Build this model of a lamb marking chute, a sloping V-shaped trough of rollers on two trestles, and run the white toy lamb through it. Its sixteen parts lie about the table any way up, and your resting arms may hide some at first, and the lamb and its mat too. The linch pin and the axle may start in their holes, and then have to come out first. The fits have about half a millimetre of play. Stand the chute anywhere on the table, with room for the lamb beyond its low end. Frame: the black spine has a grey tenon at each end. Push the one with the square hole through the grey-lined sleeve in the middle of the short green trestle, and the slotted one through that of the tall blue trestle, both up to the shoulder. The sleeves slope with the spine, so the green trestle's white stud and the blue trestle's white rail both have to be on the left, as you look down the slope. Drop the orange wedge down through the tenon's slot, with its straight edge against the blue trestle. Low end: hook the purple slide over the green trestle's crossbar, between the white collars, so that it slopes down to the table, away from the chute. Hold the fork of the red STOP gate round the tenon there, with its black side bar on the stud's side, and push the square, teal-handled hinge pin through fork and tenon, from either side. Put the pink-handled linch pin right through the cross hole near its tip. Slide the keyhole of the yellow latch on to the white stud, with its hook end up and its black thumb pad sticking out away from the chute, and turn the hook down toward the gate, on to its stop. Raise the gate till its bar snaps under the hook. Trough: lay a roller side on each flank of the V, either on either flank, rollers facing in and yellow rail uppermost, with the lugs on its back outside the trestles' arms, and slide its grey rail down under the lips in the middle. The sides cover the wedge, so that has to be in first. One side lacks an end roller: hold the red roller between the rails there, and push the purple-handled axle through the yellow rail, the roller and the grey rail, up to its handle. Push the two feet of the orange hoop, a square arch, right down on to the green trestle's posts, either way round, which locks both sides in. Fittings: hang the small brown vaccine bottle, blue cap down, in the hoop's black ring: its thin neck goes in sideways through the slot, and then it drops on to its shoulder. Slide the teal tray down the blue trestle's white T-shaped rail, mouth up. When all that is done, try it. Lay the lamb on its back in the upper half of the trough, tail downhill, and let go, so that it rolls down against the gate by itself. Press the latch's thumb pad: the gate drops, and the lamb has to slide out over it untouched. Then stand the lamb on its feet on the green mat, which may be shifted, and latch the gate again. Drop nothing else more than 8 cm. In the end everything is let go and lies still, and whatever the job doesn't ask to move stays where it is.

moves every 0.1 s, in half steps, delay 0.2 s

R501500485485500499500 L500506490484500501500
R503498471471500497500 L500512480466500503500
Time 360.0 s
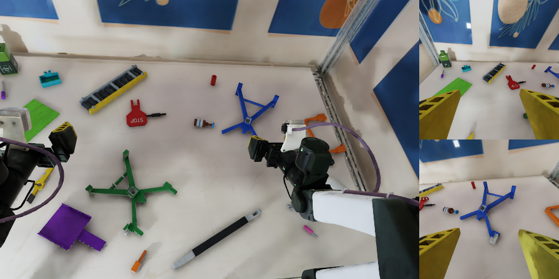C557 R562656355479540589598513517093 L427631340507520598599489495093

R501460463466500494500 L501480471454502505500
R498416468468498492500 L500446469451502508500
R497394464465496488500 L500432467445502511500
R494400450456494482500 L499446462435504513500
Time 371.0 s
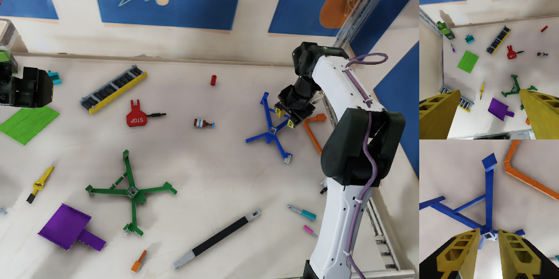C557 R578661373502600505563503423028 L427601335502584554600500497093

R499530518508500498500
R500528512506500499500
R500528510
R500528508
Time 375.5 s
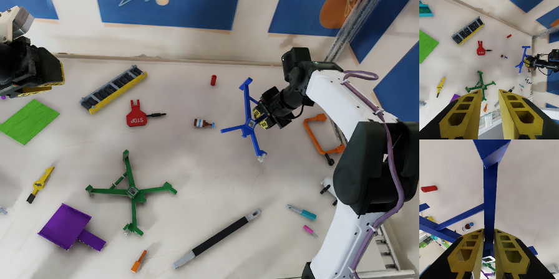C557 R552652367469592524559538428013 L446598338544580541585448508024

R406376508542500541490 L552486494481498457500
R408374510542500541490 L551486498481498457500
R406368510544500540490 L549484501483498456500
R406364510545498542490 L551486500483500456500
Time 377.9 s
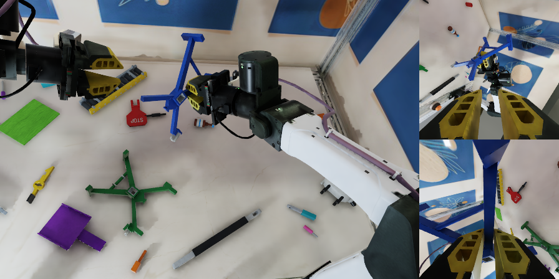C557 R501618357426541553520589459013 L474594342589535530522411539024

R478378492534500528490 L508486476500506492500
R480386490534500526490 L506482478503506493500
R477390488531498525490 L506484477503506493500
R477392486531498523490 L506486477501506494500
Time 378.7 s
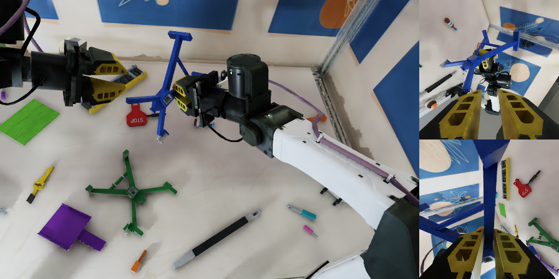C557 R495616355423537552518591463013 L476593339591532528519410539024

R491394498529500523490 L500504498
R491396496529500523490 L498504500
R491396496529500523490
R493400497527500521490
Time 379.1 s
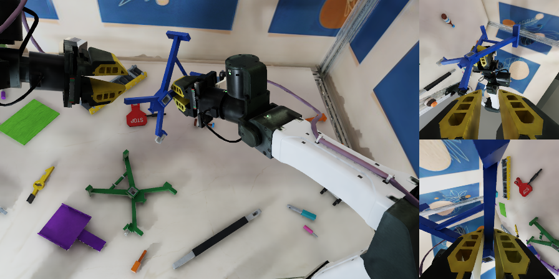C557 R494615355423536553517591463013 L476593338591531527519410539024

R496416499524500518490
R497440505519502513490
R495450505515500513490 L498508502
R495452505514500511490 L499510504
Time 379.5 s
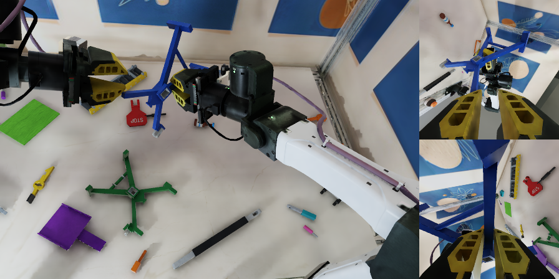C557 R494609354422530555514594469013 L476592338592530527519409538024

R494454503514500511490 L498510502
R494456503514500511490 L498510502
R496458503512500512490 L498512502
R496460503510500510490 L500512502
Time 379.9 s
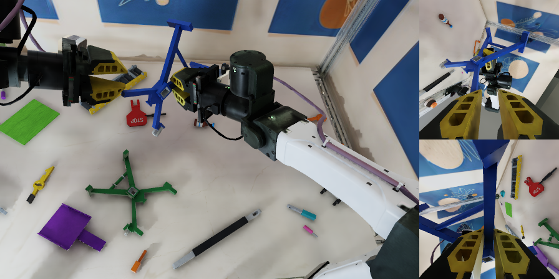C557 R494608354422529556513594470013 L476591338592530527518409537023

R496462501510500510490 L500514502494498503500
R496466501508500509490 L500516500494498503500
R498468500508498509490 L500516502494498503500
R498468498507498507490 L500516502494498503500
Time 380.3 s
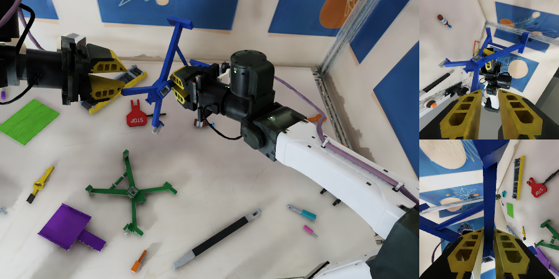C557 R494607354422527556512595472013 L476591338592529528518408536023

R498470498505498507490 L500518502494498503500
R498470500505498507490 L500518502494498503500
R498470500505498507490 L500518502494498503500
R498472500505498507490 L500518502494498503500
R496472501505498507490 L500518502494498503500
R496472501505498507490 L500518502493498503500
R496474501505498507490 L501520504493498503500
R496476501505498507490 L501520504493498503500
R496476501505498507490 L501520504493498503500
R496476501505498507490 L501520504493498503500
R496476501505500507490 L501522504493498503500
R496476501507500505490 L501522504493498503500
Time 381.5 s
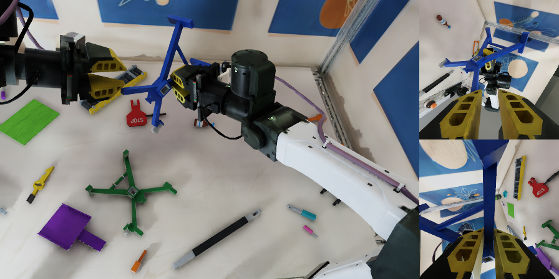C557 R494606354422526556511595472013 L476590338592529528518408535023

R496476501507500505490 L501522504493498503500
R496476503507500505490 L501522504493498503500
R496478503507500505490 L501524504493498503500
R498478502507500505490 L501524504493498503500
R498482502507500505490 L501528504491498504500
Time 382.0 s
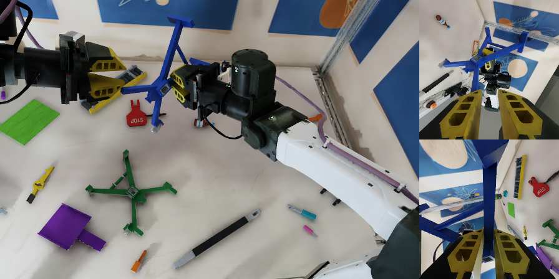C557 R494606354421526556511595472013 L476589338592528528518408534023

R498484502505500505490 L501528506491498504500
R498484502505500505490 L499530506489498504500
R498484502505500503490 L499530506489498504500
R498484502505500503490 L499530506489498504500
R498486502505500503490 L501532506489498504500
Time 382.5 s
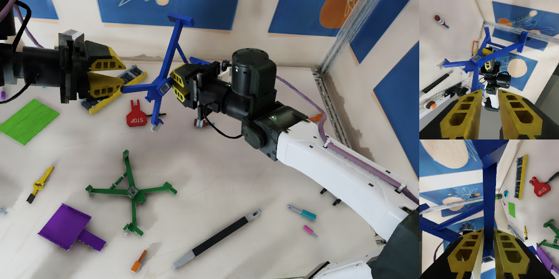C557 R494605354421525556511595472013 L476588338592528528518407534023

R498490502 L501536506489498504500
R498490502 L501536506489498504500
R498490502 L479534498484498503500
R498490502 L462532493484498503500
R498492502 L457532490482498503500
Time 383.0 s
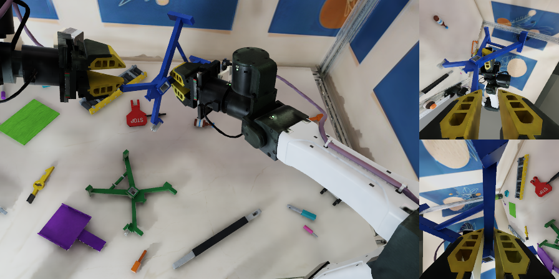C557 R494605354421525556510596473013 L476588338592527528518407533023

R500496502 L473532499482496503500
R503528506504502489490 L492522512492496502500
R501608514487504474490 L505510517
R495658525473504465490 L514506518504498499500
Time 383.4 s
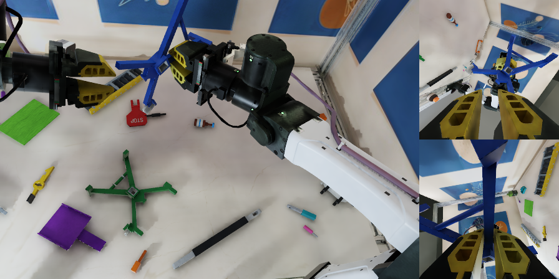C557 R494583352418502557494599487013 L471593336591532526518412543023

R494662523471504465490 L516500517506498499500
R498646521473504466490 L520492519510500498500
R502606512479504474490 L520492519511500496500
R507556505487504484490 L518492519511500496500
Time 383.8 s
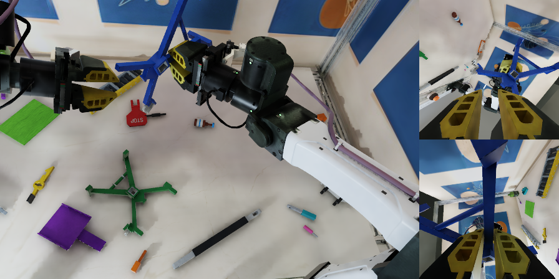C557 R492595354418512556502598481013 L473596336591534525519414547023

R508522500492502491490 L518494519509500496500
R506510499495502495490 L514486520512500498500
R506506499 L510484519512500498500
R504500499 L507482517513500495500
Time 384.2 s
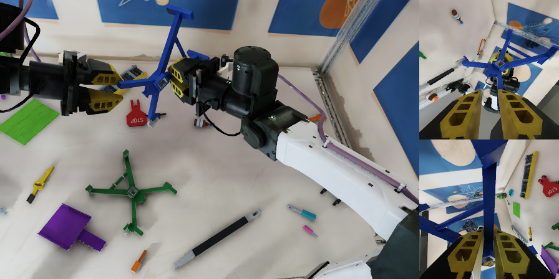C557 R493603354420521556509597476013 L475598337591535525520414548023

R504494499 L507478515513500495500
R502490500 L507478515513500495500
R502488500 L507478513513502495500
R500488498 L506480511513502495500
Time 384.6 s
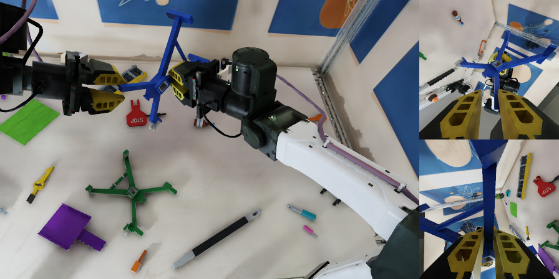C557 R493604354421523556510596474013 L475598337590534525519414548023

R500490498 L504484509509502496500
R500488498 L503486506507502497500
R500488498 L501492504
R500490498 L502494500
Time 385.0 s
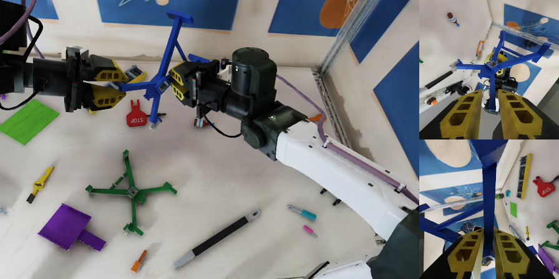C557 R493604354421523556510596474013 L476596339591532527519412544023

R502490500 L500496498
R500490500 L500496498
R500490498
R500490498
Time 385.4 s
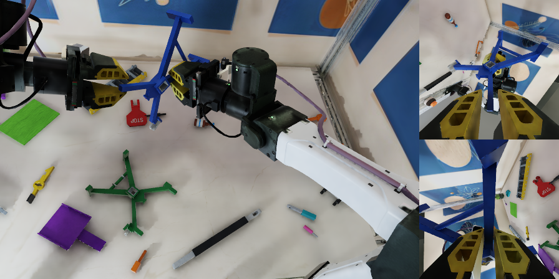C557 R493604354421523556510596474013 L476596339591531526518411542023

R502490500
R500490500 L513502504504498499500
R500490498 L524504510506496499500
R500492498 L531508510508496498500
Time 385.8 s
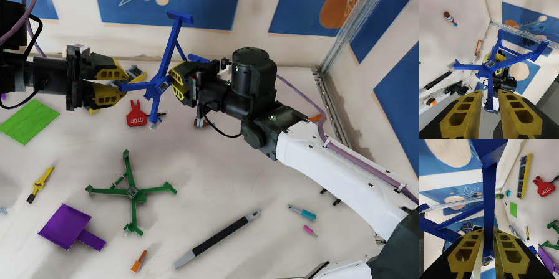C557 R493604354421523556510596474013 L476596339592531526518411542023

R500492500 L527516511504494501500
R500494500 L517516515503492504500
L509514515501490504500
L509518515499492504500
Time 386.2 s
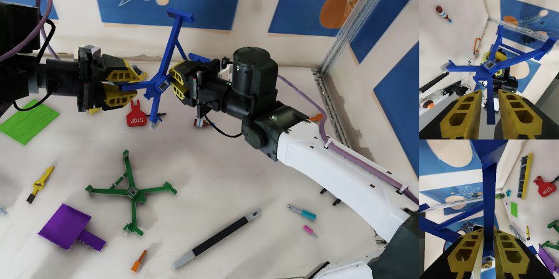C557 R493603354421523556509596475013 L481596339593528525517410540023

L511522512499492504500
L511524512497494505500
L510524510497494505500
L511524512497494505500
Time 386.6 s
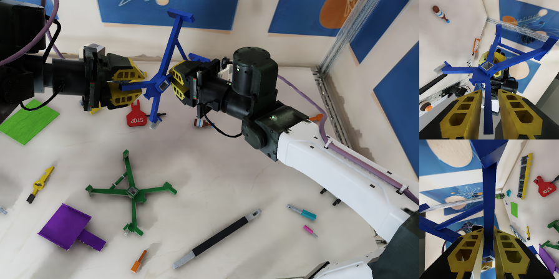C557 R493603354421522556509596474013 L483596339593528525517410539023

L506520511499494504500
L502518510499494504500
L498518511499492504500
L498518509499492504500
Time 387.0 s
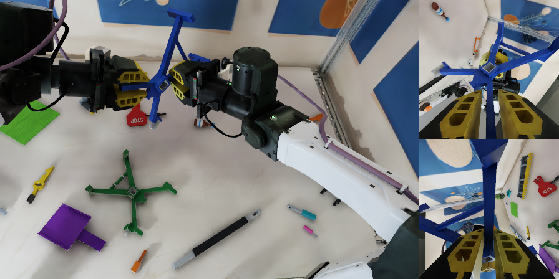C557 R493603354421522556509596474013 L485597340593528524517410540023

L498518509499492504500
L498518509499492504500
L497512507499494504500
L499506504
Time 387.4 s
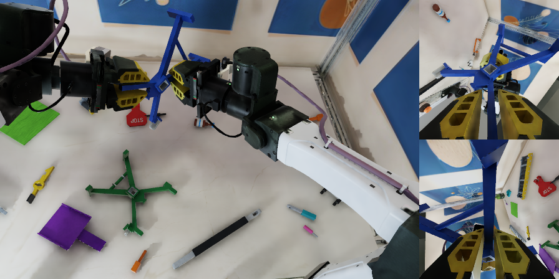C557 R493603354421523557509596474013 L485598340592529526517410541023

L500506500
L500506500
L500504498
L500504498
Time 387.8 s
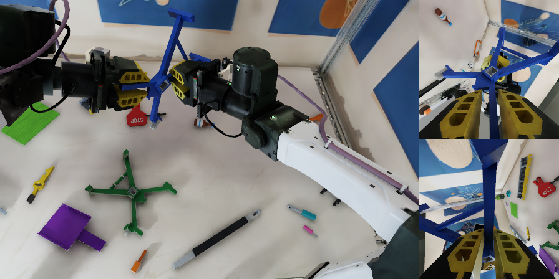C557 R493603354421523557509596474013 L485598341591530527517410540023

L500504498
L499504496
L499504496
L499504496
L499504496
L499504496
L499504496498500500476
R498496500 L500504498498500500477
R498492500 L500502498498500500492
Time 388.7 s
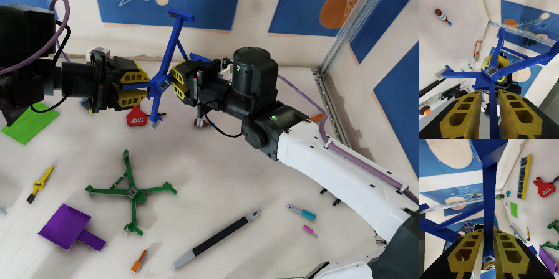C557 R494604354421524557510596474013 L485599341591530527517410540008

R498492500 L500502498500500500492
R498492502 L498502498500500500492
R498492500
R498492502
R498492502
R498492502
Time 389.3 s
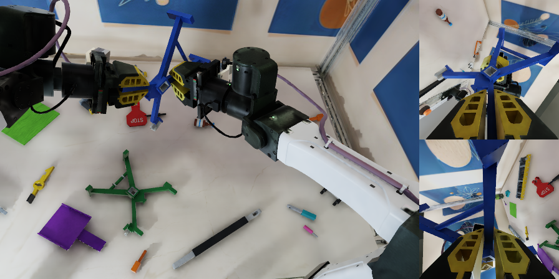C557 R493604354421524556510596474013 L485599341591530528517410541009

R498492502
R500492502
R500494502
R500492502
R500492502
R500492502
R500494502
R500494502
R500494502
R500494502501500504514
R498494502501500504514
R498494500502500502512
R498504498
R500506498
R500506498
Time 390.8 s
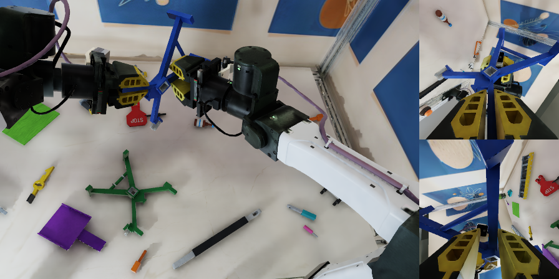C557 R493602355421521557507596473026 L485599341591530528518410539009

R500506498
R500506498
R500506498
R500506500
R500506498
R500506500
R500506498
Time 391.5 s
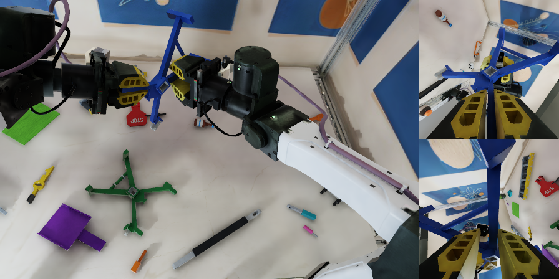C557 R493602355421521557508596475026 L485599341591530528517410539009

R500506498
R500506500
R500506500
R500506498
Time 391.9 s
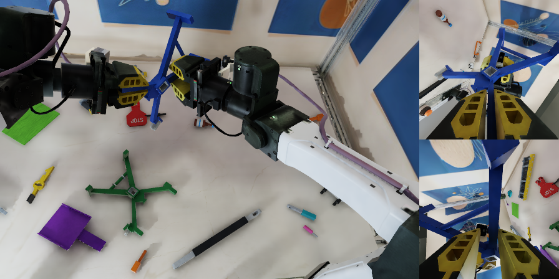C557 R493602355421521557508597476026 L485599341591530528517410540009

R500506498
R500506500
R518514486493500495500 L474526513517492527492
R534522473490500492500 L444554527535484552492
R555550447476502480500 L425564535547482572492
R572572421464504472500 L408568542553476585492
R581586403455504466500 L399560548554478591492
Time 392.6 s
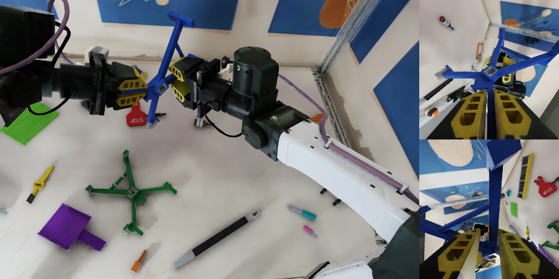C557 R494604353421525556512596474026 L483602341588538530528409531009

R578650395436504453500 L412520550564496588492
R571722403417506441500 L422490552567510585492
R571752403408506434500 L428470559569516584492
R576744396410508434500 L430464560565522585492
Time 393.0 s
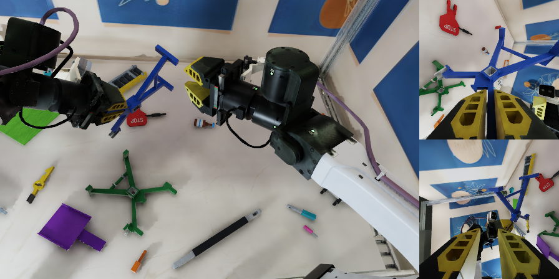C557 R502596340421527555514595473026 L468619343560569540564428528009

R578724387414508435500 L431466562559524586492
R581710382416508437500 L434466562552528588492
R585706380416508437500 L436466561547530587492
R590706377416510435500 L438464561541534588492
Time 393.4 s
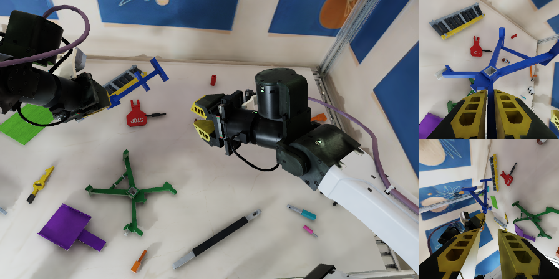C557 R508613330429554545531581451026 L456623347530584546592462509009

R595702370414510435500 L438462561537534587492
R596696365416512435500 L439460563531534586492
R600688363416512435500 L439460563527534586492
R603684360416512435500 L439458563523536585492
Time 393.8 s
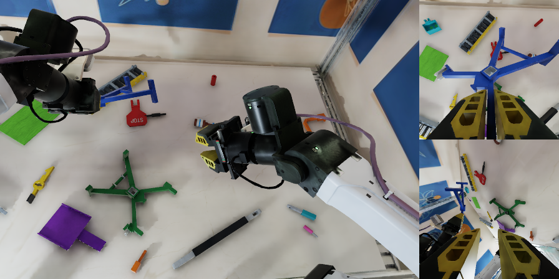C557 R512626321438571534542566438026 L448627350507589546600496492009

R607680359416514435500 L440460560519536586492
R607680357416514433500 L440458560512536583492
R606680355415514431500 L442458560510534584492
R603676358420510432500 L447458561507532578492
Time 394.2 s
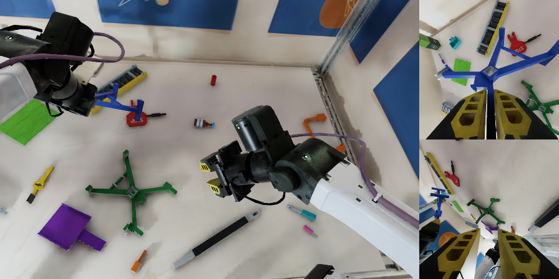C557 R516639311448583519549547427026 L440630354481588543590533473009

R604668362426510435500 L450460557504530575492
R599632381438510443500 L457458553504526564492
R593600401447510449500 L461456550505522558492
R586572416457510455500 L462460546502520555492
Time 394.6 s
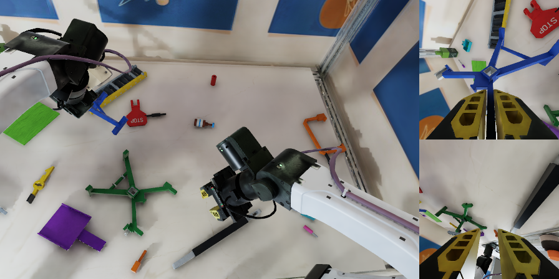C557 R519655301460592502555526420026 L433632358460582541569557455009

R584568419457510457500 L462462546502518553492
R584568419459510457500 L464458546503516548491
R584568419459510457500 L466458545505514546492
R579560424462508461500 L468458543508510539491
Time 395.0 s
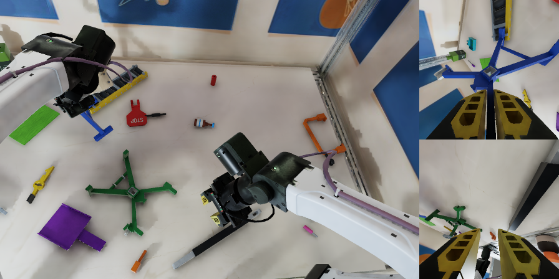C557 R519657301461592501554524419026 L429635361447576538550564441009

R569542434467506466500 L471458540511508535492
R556522444472502473500 L475460539510508531491
R548514452477500478500 L479464541510508529492
R541510458480500481500 L481468538509506527492
